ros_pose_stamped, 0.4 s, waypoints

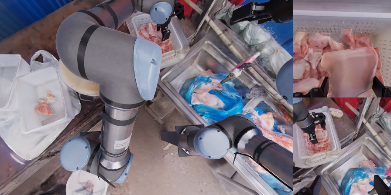R 371 -323 483, 49 0 -87, 0 -100 0, 87. L 626 -136 124, -1 0 -100, -95 -31 1, 74. Camera 62 12 804, 25 -5 -97, -6 -100 4
right_pose: {position: {x: 0.3713, y: -0.3228, z: 0.4834}, orientation: {x: 0.968, y: 0.002, z: 0.251, w: 0.002}}
right_gripper: {position: 0.0873}
left_pose: {position: {x: 0.6258, y: -0.1362, z: 0.1240}, orientation: {x: 0.809, y: -0.588, z: -0.004, w: 0.003}}
left_gripper: {position: 0.0735}

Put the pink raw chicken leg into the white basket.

left_pose: {position: {x: 0.6253, y: -0.1355, z: 0.0971}, orientation: {x: 0.809, y: -0.588, z: -0.002, w: 0.002}}
left_gripper: {position: 0.0341}
